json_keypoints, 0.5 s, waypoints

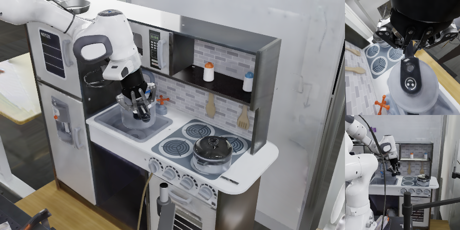R 606 -146 117, 15 -20 -97, -79 56 -24, 29. Camera -218 -887 778, 68 52 -52, 60 -80 0
{"arm": {"points": [587.6, -122.1, 232.9, 625.7, -159.9, 122.7, 586.7, -132.1, 110.8]}}

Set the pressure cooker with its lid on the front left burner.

{"arm": {"points": [555.3, -221.6, 229.7, 576.3, -254.1, 115.7, 566.4, -237.3, 110.9]}}
